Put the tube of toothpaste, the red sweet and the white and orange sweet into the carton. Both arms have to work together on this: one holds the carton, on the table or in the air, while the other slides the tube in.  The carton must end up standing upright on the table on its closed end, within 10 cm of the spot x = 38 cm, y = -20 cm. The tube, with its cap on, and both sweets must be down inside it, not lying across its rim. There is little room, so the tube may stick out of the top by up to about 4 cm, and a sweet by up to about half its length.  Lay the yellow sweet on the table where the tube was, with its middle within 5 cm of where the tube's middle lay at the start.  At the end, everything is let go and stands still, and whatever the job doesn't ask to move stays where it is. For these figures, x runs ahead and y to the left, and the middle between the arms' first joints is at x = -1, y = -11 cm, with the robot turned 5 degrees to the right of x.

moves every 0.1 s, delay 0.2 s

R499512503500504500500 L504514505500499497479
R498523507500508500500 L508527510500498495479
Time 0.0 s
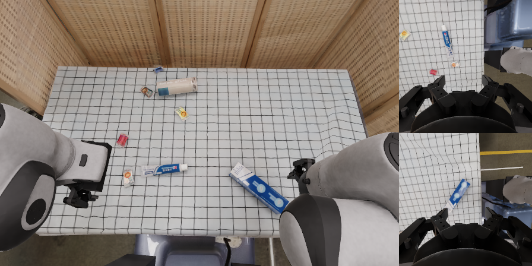C569 R560645261498600497491497400085e553558145 L437644272502600499492499400085e429558155

R498524506500508500500 L509528509500498494482
R496534507500510500500 L511538510499497493493
R495539508500512500500 L513543512498497491500
R494544509500514500500 L516547514499497490500
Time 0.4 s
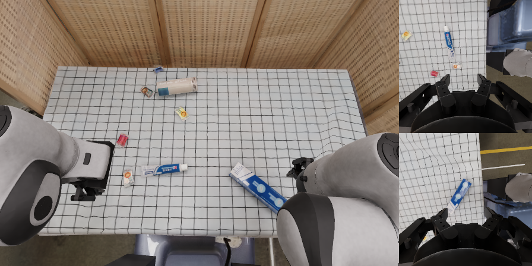C569 R560649263498600498486498401085e553557148 L439649275505600500495500400064e429556159

R495535506499511500500 L513538511499498492500
R496536506499512500500 L513539511499498492500
R496538508500513500500 L514541513499498491500
R495542509500515500500 L516545515499498490500
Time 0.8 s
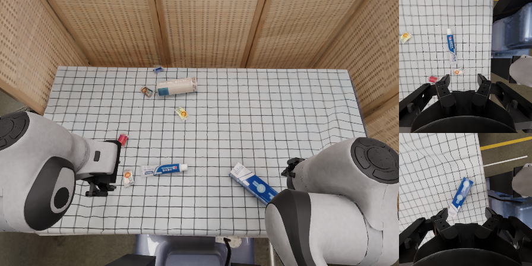C569 R559658265498600498477498403085e553555153 L441659278512599500498500400064e428554167

R495536506499512500500 L513538511499498492500
R495538506499512500500 L512541512499498493500
R495539508500514500500 L513543513500498492500
R495543509500515500500 L515547515500498491500
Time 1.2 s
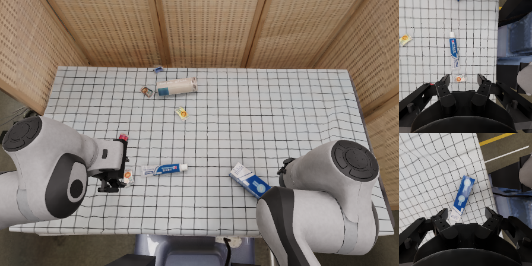C569 R558668268499600499465499406085e553552162 L445671282521598500501500400064e428551179

R496536506499512500500 L511539511499498493500
R496538505499512500500 L510542511499498493500
R496540507500513500500 L510543514500498493500
R495542507500514500500 L511544517501498492500
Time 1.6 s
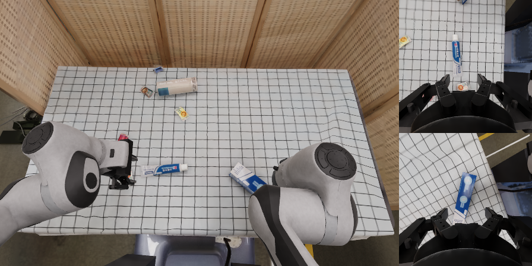C569 R557678271499600500454499411085e553551172 L449681285529596501504500400064e429550191

R495536505499512500500 L508538515500498495500
R496534503499511500500 L507537514500499496500
R497529504499510500500 L506532513500499496500
R497526504500509500500 L505529513500499496500
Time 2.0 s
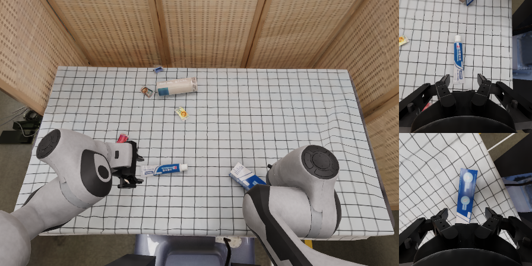C569 R557687273499600500444500417085e553550182 L452692288536593502507500400064e431551203

R498523503500508500500 L503526511500499497500
R498520503499507499500 L502523510
R498517502499506499500 L502520509501499498500
R498515503499505499500 L503517507
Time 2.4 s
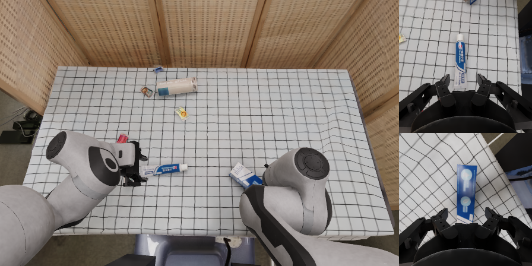C569 R556692274499600501439500421085e554551189 L454697290539592503508499400064e434553211

R499513504500504499500 L503516506
R499513504500504499500 L503515506501500499500
R499513504500503499500 L503515506
R499511503 L503513505
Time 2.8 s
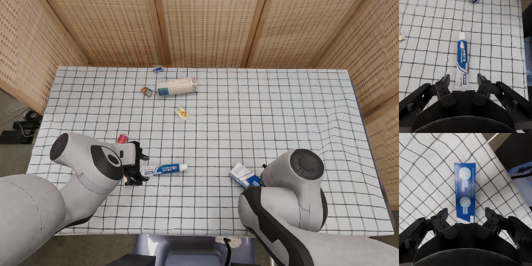C569 R556696274500600501435500424085e554551193 L454701291542591504509500400064e435555216

R499508503 L503511504
R499506502 L503508503
R499505502 L503507503
R499504502 L502506502
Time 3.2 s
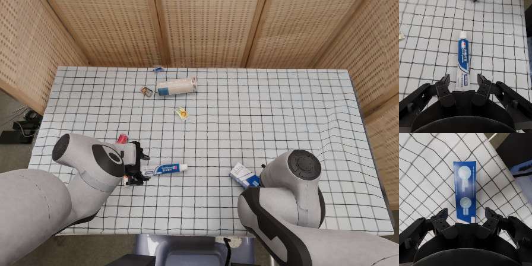C569 R556698275500600501434500425085e555552195 L454703292542591504509500400064e436556218

R499504502 L502506502
R499504501 L502505501
R500503501 L501504501
R500502500 L501502501
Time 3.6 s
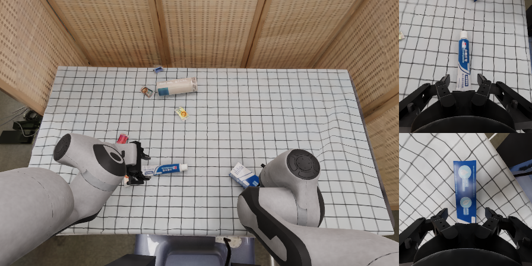C569 R556698275500600501434501425085e555552196 L455704292542591504509500400064e437556220

hold
hold
hold
hold
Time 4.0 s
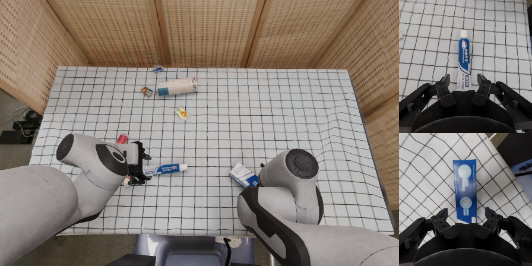C569 R556699275500600500434500425085e555552197 L455705292542591504509500400064e437556221

hold
R501505499 L501503499
R501511499 L502508500
R502520498 L503513500500501499500
R502527497 L504519500
R502529496 L504520501499502500500
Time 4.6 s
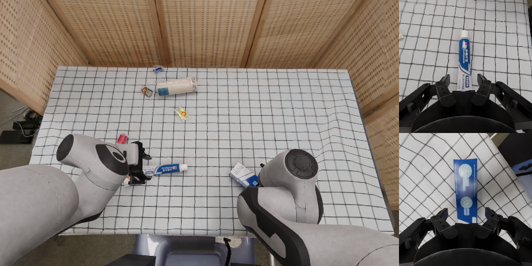C569 R556700276501600501434501425085e555553199 L456706292542590505509501400064e438557222

R501528496 L503520501
R502523497 L502517502
R502519499 L502514503
R503513500 L501510503
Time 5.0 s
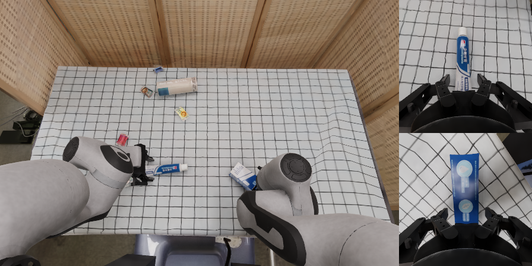C569 R555707275500600501434501425085e557554205 L457710292543590504508500400064e439559225

R504509501 L500507503
R504506501 L500504502
R504504501 L499503502
R504503501 L499501501
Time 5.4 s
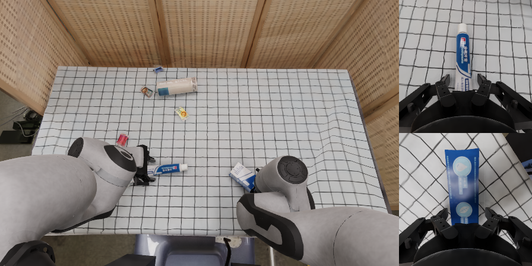C569 R555711274500600500434500425085e558556210 L457713292542591503507500400064e440560228

R504502501 L499501501
R504501501
R504501501
R503501500500500500460 L499501501500500500460
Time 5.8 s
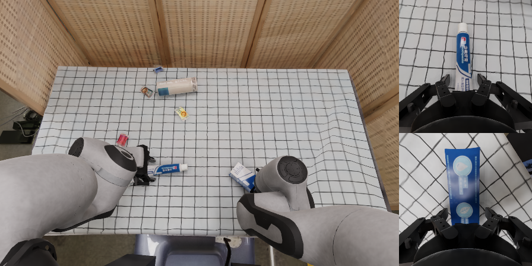C569 R555711274500600500434500425085e558556210 L457713292542591503507500400064e440561229

R501501500500499500460 L499501501500500500460
R499501500500499500460 L499500501500500500460
R498500500500499500460 L500501499500501500460
R498500500500499500460 L500502498499501500460
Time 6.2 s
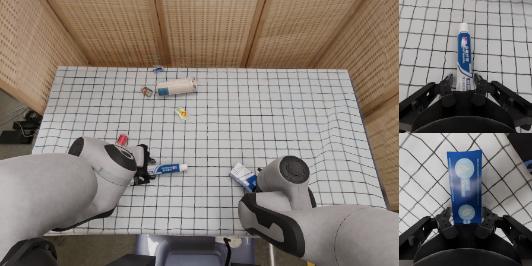C569 R557712275500600500433500426062e558556211 L457713293542590504508501400041e440561229

R499500500500499500460 L501502498499501500460
R500500500500499500460 L501502498499501500460
R500500500500500500460 L501502498
R501500500500500500460 L501502498
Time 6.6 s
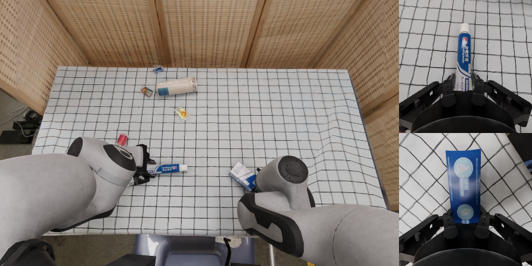C569 R556712275500600501434501425050e558556211 L457713293542590504508501400040e440561229

L501502498
L501502498
L501502498
L501502498
R498487500500498501490 L501489498
R496473500501496502490 L501477497
R491462501503491505490 L500460496495501505490
R486452501505486507490 L499444494492499510490
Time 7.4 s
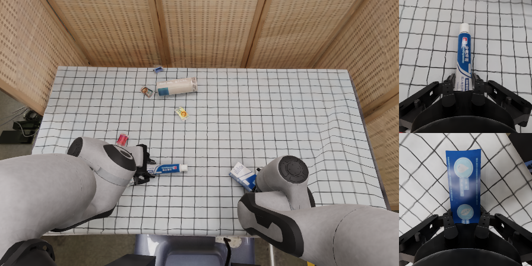C569 R556711275499600501435500424050e558556209 L457713293542591503506501400040e440560227

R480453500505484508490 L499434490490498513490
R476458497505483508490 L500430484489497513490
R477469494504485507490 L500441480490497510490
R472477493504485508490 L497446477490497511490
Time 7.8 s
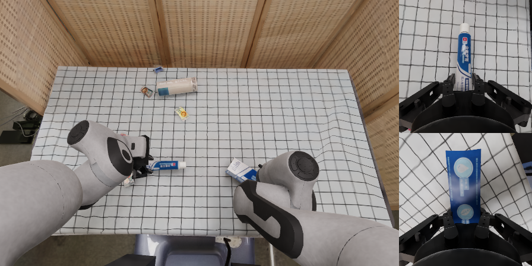C569 R552700279491599506447500415050e555553201 L456699295530595495505494400040e437556218

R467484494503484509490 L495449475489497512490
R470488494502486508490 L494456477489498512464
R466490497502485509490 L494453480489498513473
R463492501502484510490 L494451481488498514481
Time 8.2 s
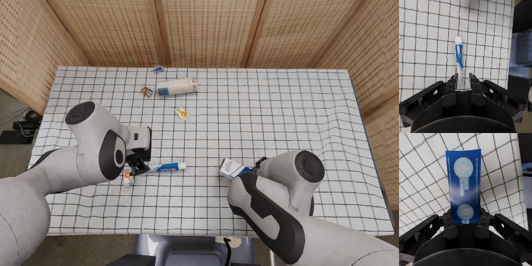C569 R544696279483598508461501408050e553552196 L456685291520597487507485401019e433552207

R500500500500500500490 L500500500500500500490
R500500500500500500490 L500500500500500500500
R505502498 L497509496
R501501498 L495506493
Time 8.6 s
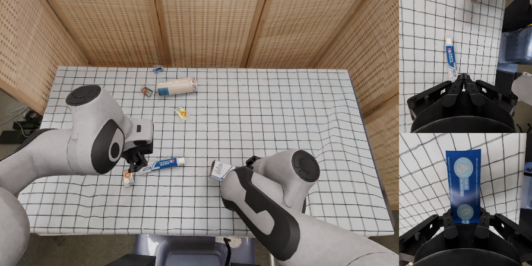C569 R538695280479597508469501405050e552552195 L457678291515597483507482402001e432551202

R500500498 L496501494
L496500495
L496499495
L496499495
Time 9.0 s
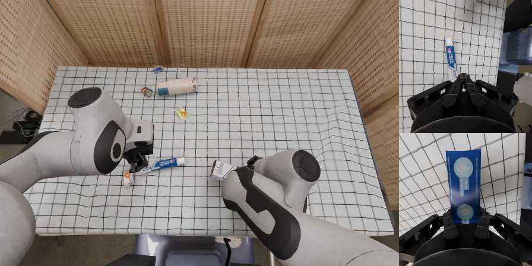C569 R539695280479597508468501405050e552552196 L457680291515597483507481402001e432551204

R490499500501496503490 L495512499502498497540
R480499501501491506490 L495524502505497493540
R468498503502487509490 L495538505509495489540
R460498505501485511490 L495545506510495487540
R459498506500485511490 L495545505509495489540
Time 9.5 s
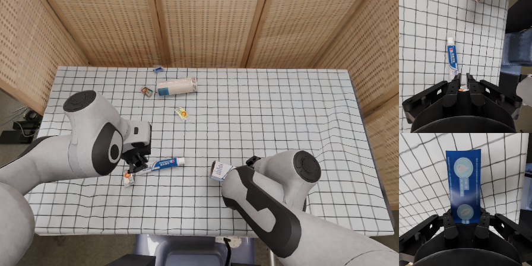C569 R537695280475597508474502403050e552552196 L455684292522597487509485402024e432552206

R469499505500489508490 L497533504506497493530
R474499505499491508490 L498527505506498495521
R477500503499492507490 L501521506506498495512
R477499503499492507490 L501519506506498495500
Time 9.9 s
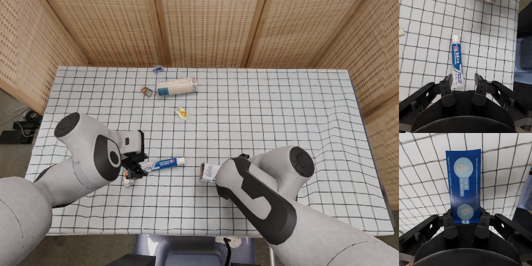C569 R529695281468595506486501401050e552553198 L454694292531595495512491401057e434553211

R478499503499493506490 L501518504505498496500
R480499502499494506490 L501516503504498496500
R481498502499495506490 L501515502503499497500
R483498501499495505490 L502513502503499497500
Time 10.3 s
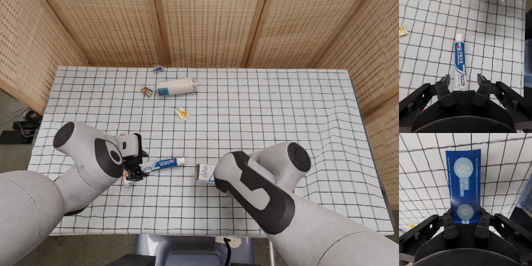C569 R525695282464593503493501400050e551553201 L454699294537593501514495401064e435555216

R483498502499496505490 L502512503503499498500
R483498502499496505490 L501512504503499498500
R485498501499497504490 L501510504503499498500
R487498501499498504490 L501507504
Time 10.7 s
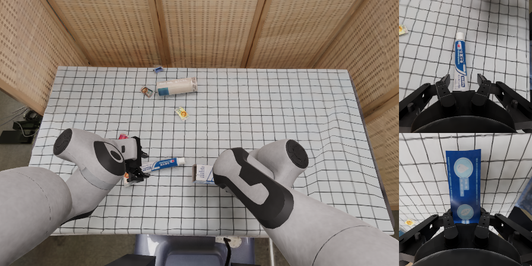C569 R522695282460592501498500400050e551553202 L454703294540592504515497401064e436556219

R489498500499499503490 L501505504
R491498500499499503490 L501503505
R491498500 L502502505
R491498500 L502501505
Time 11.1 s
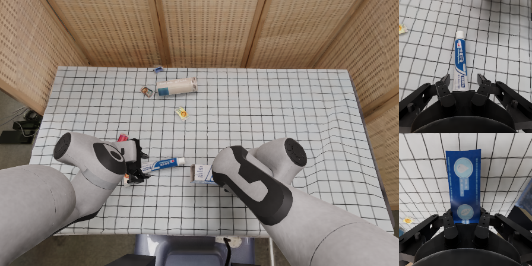C569 R521695283460592501499500400050e551554203 L453704294541591505516498401064e437556220

R493499500 L501502504
R495499500 L501502503
L500501502
hold
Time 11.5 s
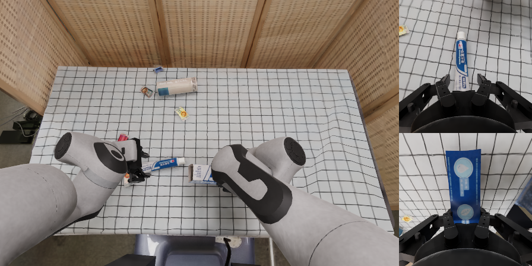C569 R519694283458591500499499400050e551554203 L454704295541591506516499401064e437557221

hold
hold
hold
hold
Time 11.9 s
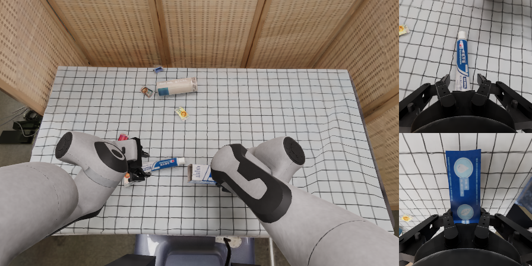C569 R518694283457590500500499400050e551554203 L454705295541591506516499401064e437557222

L502504500
L504508502
L506513503
L507516504500501500500
L506516504
L504515504
L502513504
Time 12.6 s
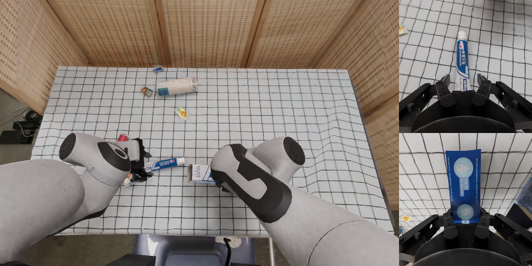C569 R518694283457590500500499400050e551554203 L456708295542591506516499401064e439558225

L502512503
L501508503
L501508502
L501508502
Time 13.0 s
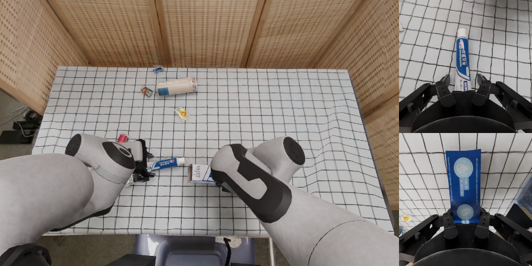C569 R518694283457590500500499400050e551554203 L457711296542591506515499401064e440560228

L501507502
L501506502
L501504502
L500503502
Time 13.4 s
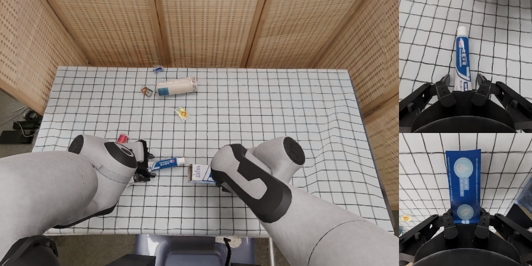C569 R518694283457590500500499400050e551554203 L457713296542591506515499401064e440561230

L500502502
hold
hold
hold
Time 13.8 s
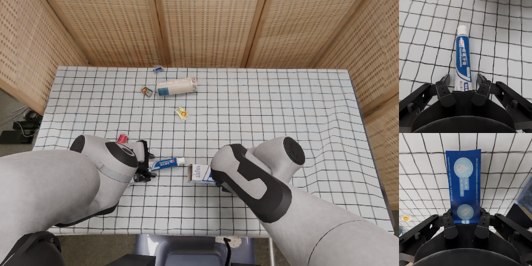C569 R518694283457590500500499400050e551554203 L457714296542591506515499401064e441562231

L500500500500501500460
L500500500500501500460
L501500498500501500460
L502502494499501500460
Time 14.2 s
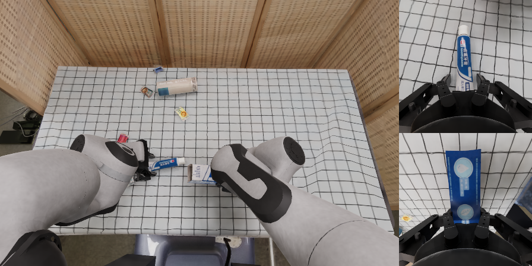C569 R518694283457590500500499400050e551554203 L457713298541591507515501401050e441562231

L502501492498501500460
L502501492498501500460
L502501492498501500460
L502501493498501500460
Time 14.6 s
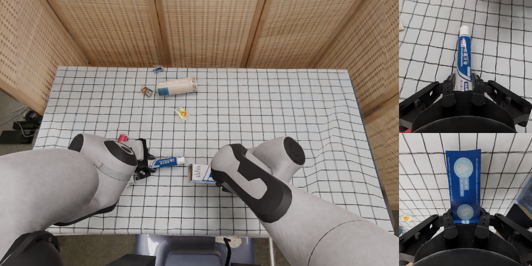C569 R518694283457590500499499400050e551554203 L457713298542591507516501401040e440562230

L502501493
L502501493
L502501493
L502501493
L502501493
L502501493
L502501493
L502501493
L502501493
L502501493
L502501493
L502501493
L502486492
L502471491497501502490
L501453488493501507490
L501453488494500507490
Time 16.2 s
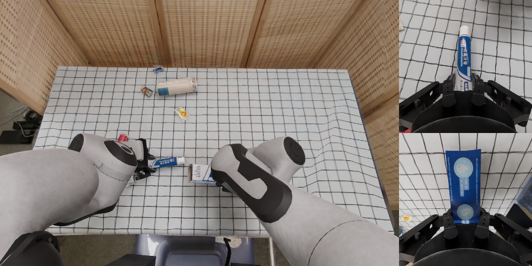C569 R518694283457590500499499400050e551554203 L457713298541591506515500401040e440561229

L502441484491499509490
L503453481492499506490
L500446475489499510490
L498439471486499514490
